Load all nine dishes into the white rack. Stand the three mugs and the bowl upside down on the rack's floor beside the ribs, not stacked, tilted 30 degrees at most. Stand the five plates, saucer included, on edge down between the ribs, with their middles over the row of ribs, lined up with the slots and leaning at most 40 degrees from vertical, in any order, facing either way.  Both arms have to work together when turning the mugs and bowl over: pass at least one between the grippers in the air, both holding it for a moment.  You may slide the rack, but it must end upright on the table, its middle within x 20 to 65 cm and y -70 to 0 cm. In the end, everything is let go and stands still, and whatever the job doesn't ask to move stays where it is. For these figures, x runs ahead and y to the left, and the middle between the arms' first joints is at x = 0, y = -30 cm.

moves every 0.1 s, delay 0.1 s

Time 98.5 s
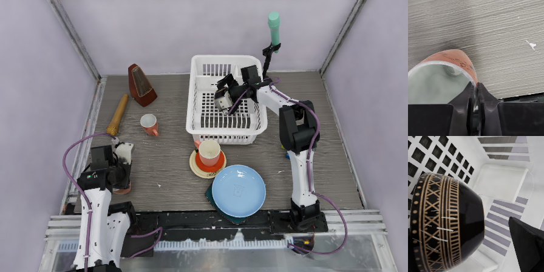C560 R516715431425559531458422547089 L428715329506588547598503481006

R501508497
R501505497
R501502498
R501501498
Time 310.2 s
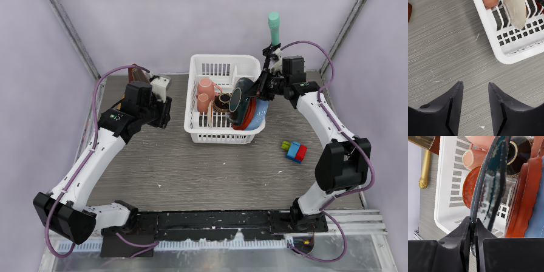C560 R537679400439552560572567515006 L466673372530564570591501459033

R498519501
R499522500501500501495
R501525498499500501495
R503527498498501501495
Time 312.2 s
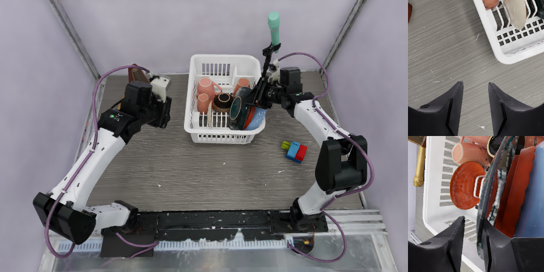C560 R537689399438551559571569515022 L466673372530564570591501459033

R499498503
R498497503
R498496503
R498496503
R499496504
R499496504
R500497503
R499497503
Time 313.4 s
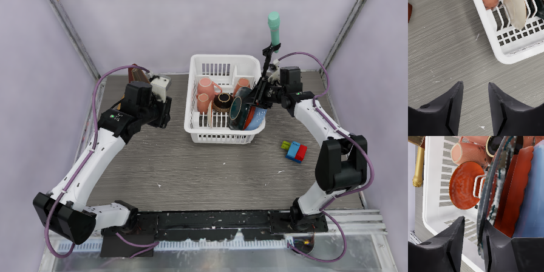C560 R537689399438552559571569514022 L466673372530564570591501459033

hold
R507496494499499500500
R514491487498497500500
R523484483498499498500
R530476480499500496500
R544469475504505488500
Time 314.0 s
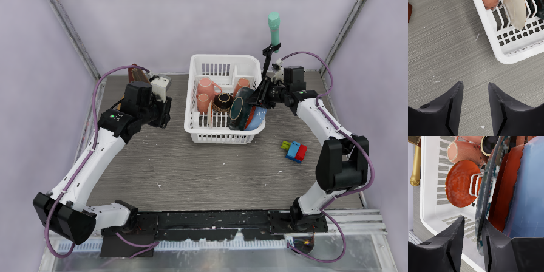C560 R543688398440555559573567512022 L466673372530564570591501459033

R555463471509508480500
R570468468511512469500
R580476467511516462500
R582491466506517458500
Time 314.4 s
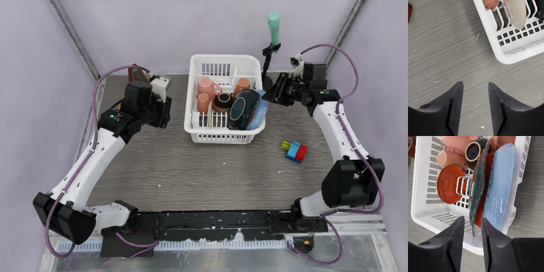C560 R557676394454555570584553513022 L466673372530564570591501459033

R582502466501518457500
R571510468496516462500
R562513470494514467500
R546514474493511476500
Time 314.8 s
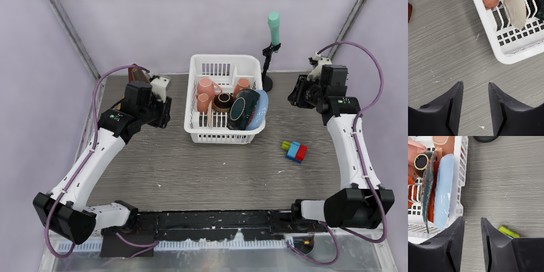C560 R578670387486558580598519503022 L466673372530564570591501459033

R534514478493509483500
R522515482493506490500
R514517485493504494500
R510517486493503496500
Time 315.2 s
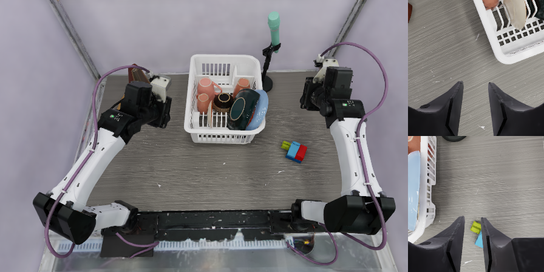C560 R587669385501559581600503497022 L466673372530564570591501459033

R507516487494503497500
R506516487494503498500
R505516487494503499500
R504514488494502499500
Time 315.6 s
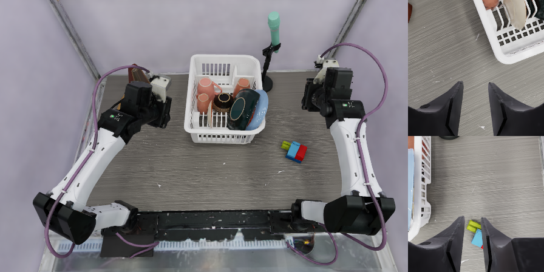C560 R587671384503560580600501496022 L466673372530564570591501459033

R503509492496501499500
R502504496
R501502499
hold
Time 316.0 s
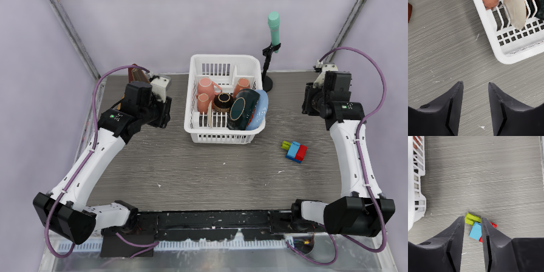C560 R588674381505564577600500494022 L466673372530564570591501459033

hold
hold
hold
hold
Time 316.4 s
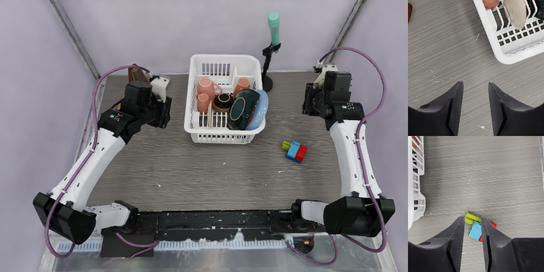C560 R588674381505564577600500494022 L466673372530564570591501459033

hold
hold
hold
hold
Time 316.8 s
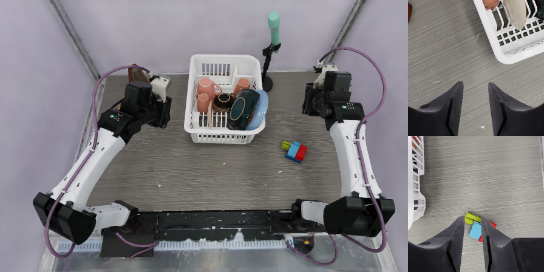C560 R588674381505564577600500494022 L466673372530564570591501459033

hold
hold
hold
hold
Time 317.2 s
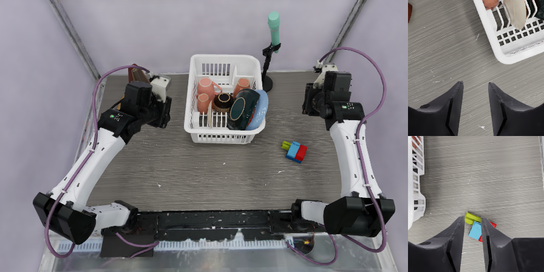C560 R588674381505564577600500494022 L466673372530564570591501459033

done
